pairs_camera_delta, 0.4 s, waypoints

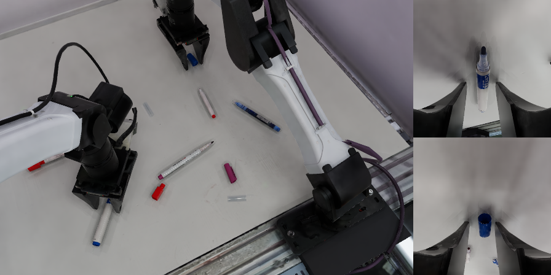R -36 -185 925, 2 51 86, 87 -44 24, 34. L -188 123 739, 0 50 86, 98 16 -10, 38. Camera 718, 0 -50 -86

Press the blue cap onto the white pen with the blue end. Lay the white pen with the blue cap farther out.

R: position x=+2 y=+0 z=+2 rotation rx=+0.3 ry=+0.1 rz=+0.5 grip=-1 | L: position x=+1 y=+4 z=+6 rotation rx=-0.5 ry=+0.4 rz=+0.3 grip=-1
